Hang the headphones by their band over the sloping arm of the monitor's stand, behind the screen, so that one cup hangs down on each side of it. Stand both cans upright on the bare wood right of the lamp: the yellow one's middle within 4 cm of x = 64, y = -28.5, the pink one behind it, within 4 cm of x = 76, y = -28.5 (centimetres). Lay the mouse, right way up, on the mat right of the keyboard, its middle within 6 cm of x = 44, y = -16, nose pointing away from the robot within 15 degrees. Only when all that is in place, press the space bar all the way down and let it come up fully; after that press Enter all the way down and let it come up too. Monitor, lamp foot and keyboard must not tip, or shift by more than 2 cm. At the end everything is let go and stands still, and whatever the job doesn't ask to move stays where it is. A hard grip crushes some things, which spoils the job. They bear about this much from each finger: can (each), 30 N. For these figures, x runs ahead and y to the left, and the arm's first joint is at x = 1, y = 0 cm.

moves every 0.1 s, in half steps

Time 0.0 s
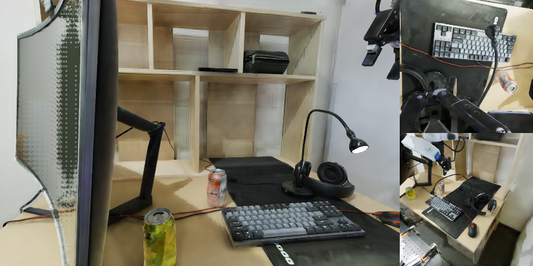C509 R600485359471595509407474473088e613417233

R510516513503490500460
R519534524507480501460
R529554539510470501460
R535568550511464503465
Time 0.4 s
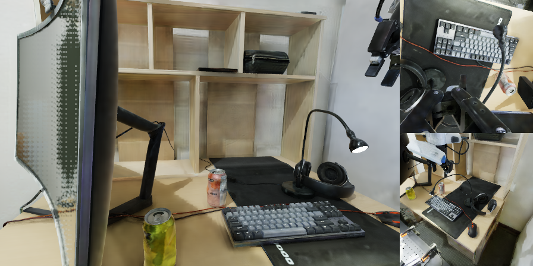C509 R603489362470595509410475464060e613416236

R535576556513460504474
R534576557514460503484
R532574559516458504494
R531570560514458505500
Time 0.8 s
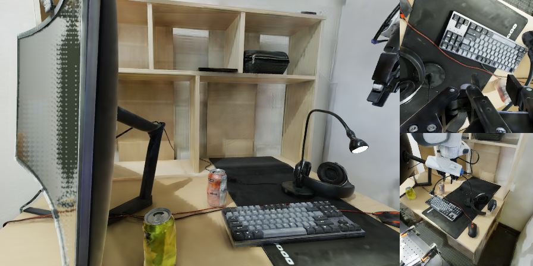C509 R609500368468594508419477446039e614414246

R531566563516458507500
R534564566516458507500
R534564569516458504500
R535566570516458504500
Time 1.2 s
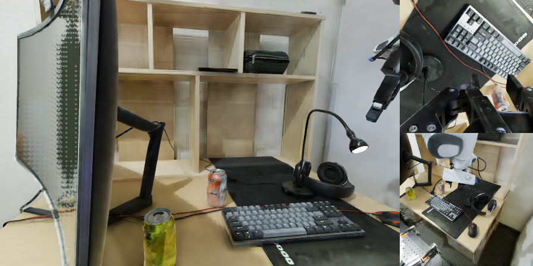C509 R614511375464593507433479429040e614413259

R537568571517460502500
R540568571517460502500
R540570571516458501500
R543570571516458501500
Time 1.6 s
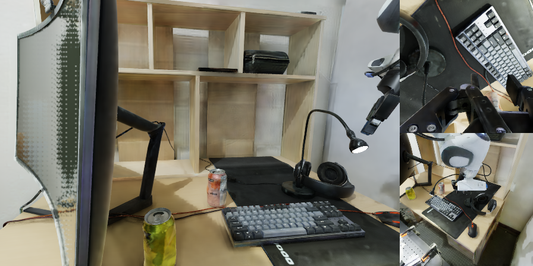C509 R619521382461592506449484416040e610414274

R541570573516458501500
R541570570516458501500
R541570567514458503500
R544570564513456504500
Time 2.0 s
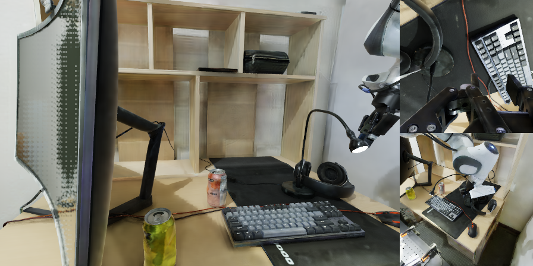C509 R624530390460592505464490407040e605417288

R544568564513456504500
R542570566513456504500
R540570566514458505500
R538570567514458505500
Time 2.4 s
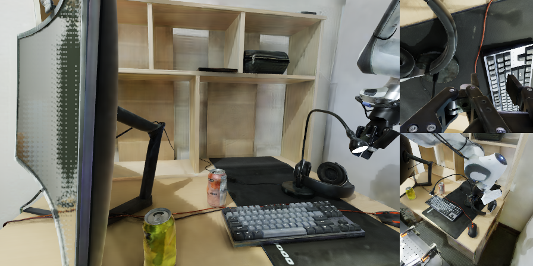C509 R631542398459591502487496401040e604426305

R537570566514458505500
R538568567516456507500
R532570564514458508500
R528572563514460508500
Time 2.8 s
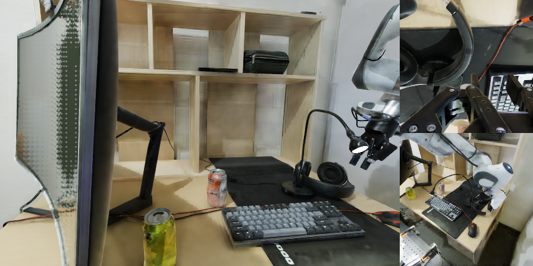C509 R636553405459591499507502400040e606436317

R515572553511468508500
R502568544510476507500
R492558534507482507500
R491536524506488506500
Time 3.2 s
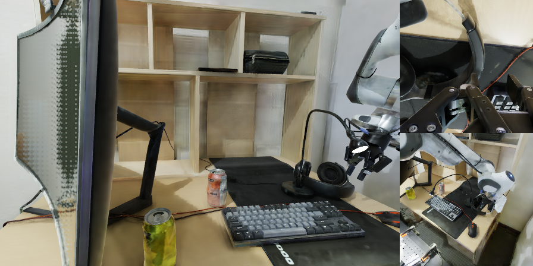C509 R638563409458591496519504402040e609444324

R489526520506494506500
R488518519506496506500e521510504
R489518517506498506500e524506501
R492518514507498504500
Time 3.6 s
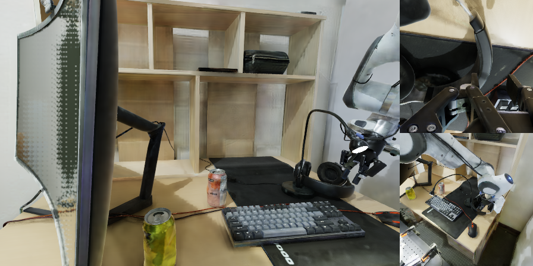C509 R635567411456590496520506402040e610447326

R499516507
R499516504
R496516504
R494518503
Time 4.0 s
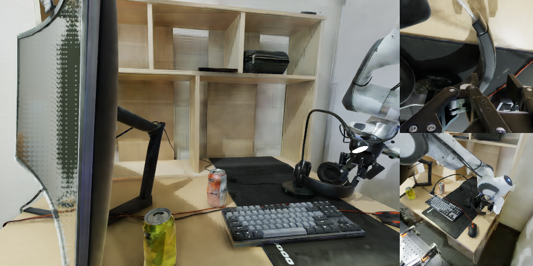C509 R634569412456590497520506402040e611447326

R497514503
R499510501e517498497
R501504501e518496495
hold
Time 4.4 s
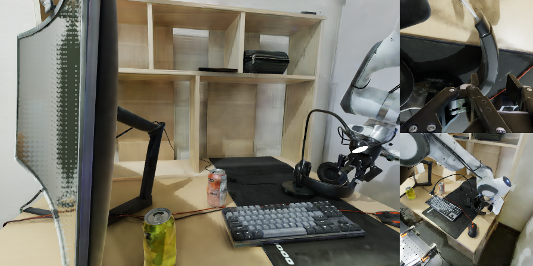C509 R634571412456590497521507402040e612448326

R504496498
R504494498
R501494499
R500492500
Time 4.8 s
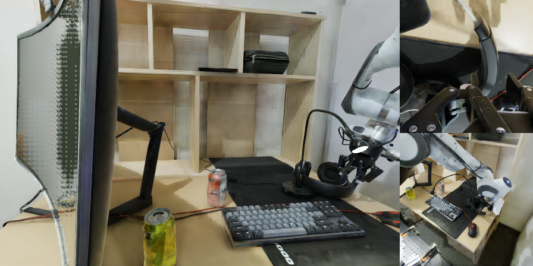C509 R634572412456590497521507402040e613448326

R499492499
R500494497
R498498496
R498500496
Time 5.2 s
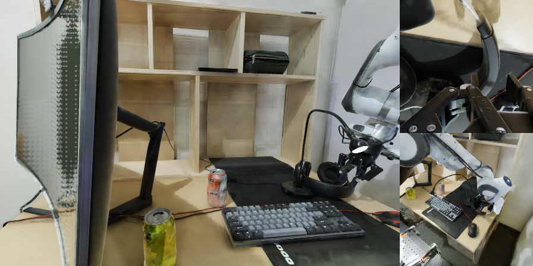C509 R634571412456590498521508403040e613447326

R497502494
R498502496
R498502496
hold
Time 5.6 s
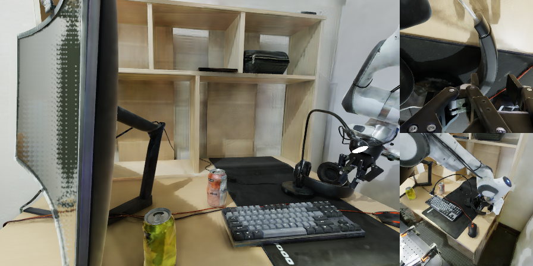C509 R634571412456590497521508403040e613447326

hold
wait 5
R492518500
R482536499
R476550499
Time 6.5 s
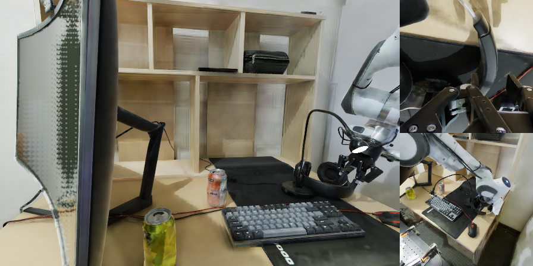C509 R633573411456590497522508403040e613447326

R473558499
R477556503
R480552506e510526515
R487538510e512520511
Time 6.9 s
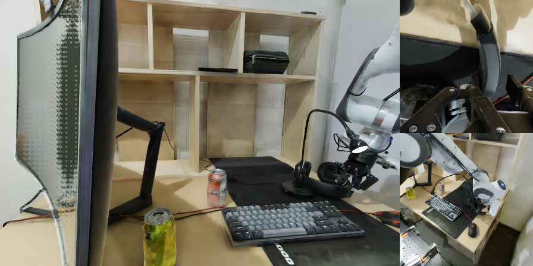C509 R629579410457590497523507403040e612449327

R495524511
R506514508
R510510507
R509510505499502501460
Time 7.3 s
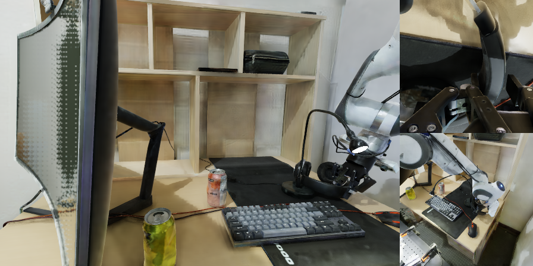C509 R628580410456590498522508403040e613449327

R507510507499502501460
R504508507499502501463
R503508506499500501473
R500508503499500501480
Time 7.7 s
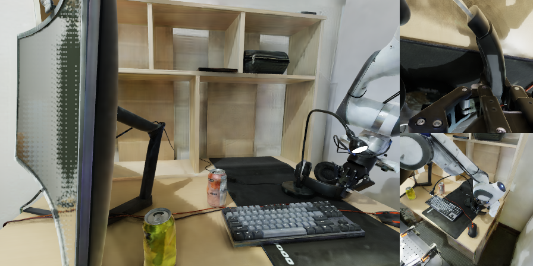C509 R629580411456590498521509403017e614450327

R499508501499500501482
R499506501499500501482
R497506500499500501482
R497506500
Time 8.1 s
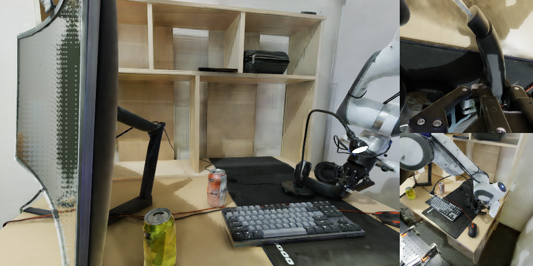C509 R629581411456590498521508403017e614450327

R497506500
R497506500
R497506500
R500484500
R504464501
R517432497
